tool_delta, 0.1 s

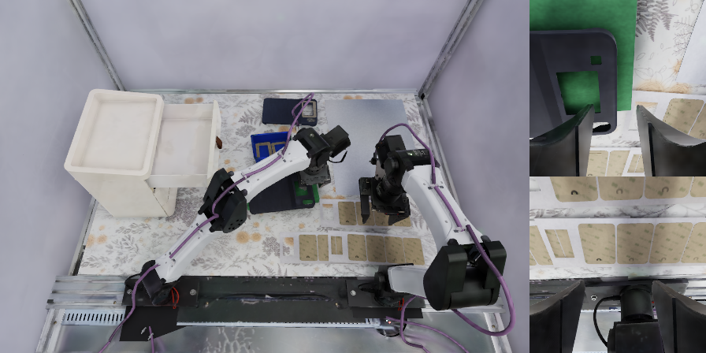R 293 830 353, 0 100 7, 100 0 -7, 67. L 132 881 489, 6 95 32, 99 -10 12, 41. Camera 951, -1 86 51, 100 1 0

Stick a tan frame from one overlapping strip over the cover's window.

R500500500500500500499 L500496482500499501501
